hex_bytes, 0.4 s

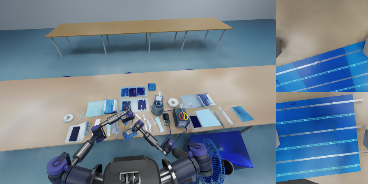R -92 1279 546, -15 93 34, 91 0 42, 90. L -136 1304 664, 0 100 0, -93 0 -38, 89. Camera 1320, -1 74 67, 100 2 0

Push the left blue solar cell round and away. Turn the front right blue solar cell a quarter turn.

7B36DD83E8787E06C4013800800800800800800014
